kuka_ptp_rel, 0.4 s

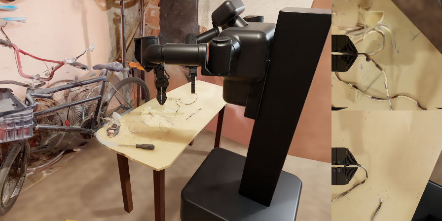R joints -85 -52 106 -92 46 -67 44, 346 -238 55, -9 3 -100, -44 89 6, 3. L joints 87 157 72 -83 127 65 34, 416 49 74, 1 -2 -100, -73 -68 0, 3. Camera -331 1094 765, 49 -71 -50, -83 -56 0

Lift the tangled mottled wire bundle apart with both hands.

R: PTP_REL {A1 0.52, A2 -5.09, A3 2.19, A4 2.13, A5 -21.78, A6 18.19, A7 12.12}
R: GRIP(0.0)
L: PTP_REL {A1 -1.32, A2 -1.43, A3 1.10, A4 -1.87, A5 -22.19, A6 4.83, A7 -21.54}
L: GRIP(0.0)
